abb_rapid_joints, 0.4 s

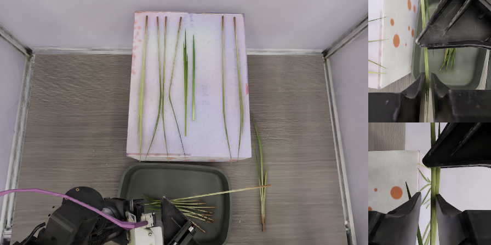R joints 68 70 45 16 20 -81, 229 32 279, 65 74 -14, 18 3 98, 21. L joints -34 79 92 -66 29 46, 231 80 291, 17 -69 -70, -98 -7 -17, 6. Camera 298 -5 851, 21 -2 -98, -1 -100 2
T_ROB_R: MoveAbsJ [67.8,70.2,45.0,16.4,19.6,-80.6], vmax, fine, tool0;
T_ROB_R: g_MoveTo 21.1;
T_ROB_L: MoveAbsJ [-33.6,78.6,91.7,-65.8,28.8,46.5], vmax, fine, tool0;
T_ROB_L: g_MoveTo 5.5;

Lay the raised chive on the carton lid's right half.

T_ROB_R: MoveAbsJ [73.4,60.8,35.2,20.5,22.2,-86.6], vmax, fine, tool0;
T_ROB_R: g_MoveTo 21.8;
T_ROB_L: MoveAbsJ [-32.1,82.6,95.4,-69.4,32.9,44.7], vmax, fine, tool0;
T_ROB_L: g_MoveTo 2.4;
